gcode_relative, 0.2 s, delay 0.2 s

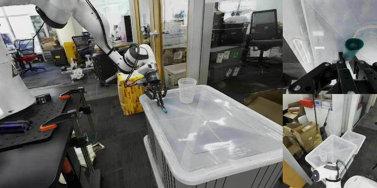R 557 111 20, 0 -68 -73, 100 0 0, 16. Camera 328 -520 386, 19 89 -42, 96 -25 -9

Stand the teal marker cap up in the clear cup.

G91 G1 X11.8 Y0.3 Z44.3 A10.1 B-0.1 C0.1 S0.2
